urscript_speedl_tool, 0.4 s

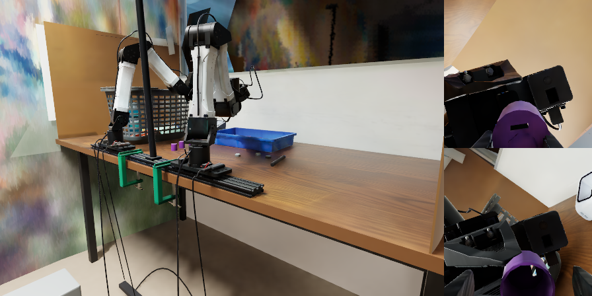R 7 19 1146, -19 -10 98, 53 83 19, 54. L -12 17 1168, 78 13 -62, 45 -79 40, 25. Camera 242, 0 20 98, 100 0 0

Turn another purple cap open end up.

speedl(in_tool([0.001, -0.002, 0.002, 0.00, 0.00, 0.00]), a=5) # right
rq_move(129) # right
speedl(in_tool([0.000, 0.000, 0.000, 0.00, 0.00, 0.00]), a=5) # left
rq_move(204) # left
